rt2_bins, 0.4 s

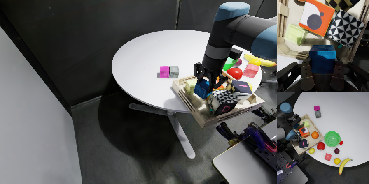R 405 140 133, -1 0 -100, -99 -12 1, 42. Camera 126 542 548, 66 -23 -71, -41 -91 -8

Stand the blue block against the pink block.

0 128 128 127 128 128 128 249
